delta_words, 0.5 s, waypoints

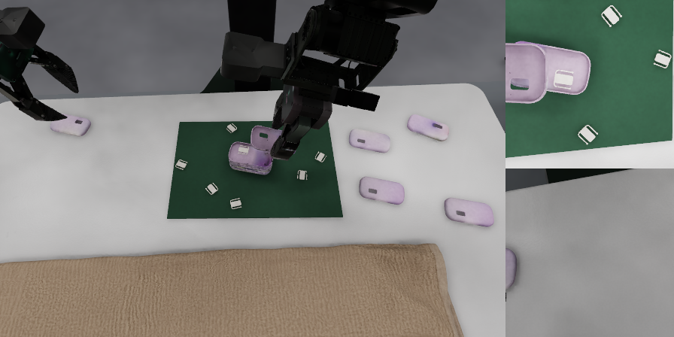R -376 477 402, 25 96 9, -18 13 -97, 59. L 39 461 304, -24 96 12, 7 -11 99, 46. Camera 559, 0 88 47, 100 1 0

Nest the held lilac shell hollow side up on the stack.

R left 39 down 27 away 3 tipnear 3 ccw 4 tipleft 8 open 1 L right 1 down 20 near 5 tipnear 5 cw 5 tipright 9 close 10
